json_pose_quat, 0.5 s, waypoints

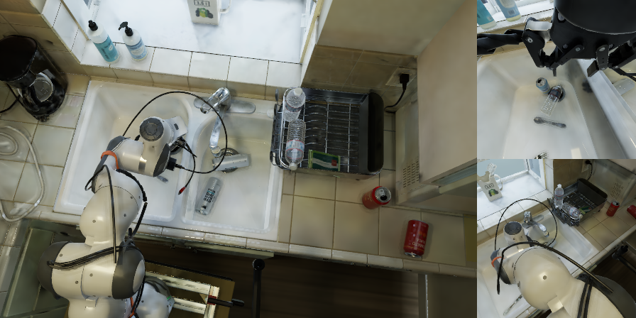R 571 51 33, 25 11 -96, -10 -99 -14, 76. Camera 175 -305 1289, 29 6 -96, 21 -98 0
{"arm": {"position": [0.571, 0.051, 0.033], "rotation": [0.063, -0.989, 0.057, -0.121], "gripper": 0.076}}

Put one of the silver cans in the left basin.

{"arm": {"position": [0.474, -0.098, 0.031], "rotation": [0.116, -0.984, 0.096, -0.091]}}
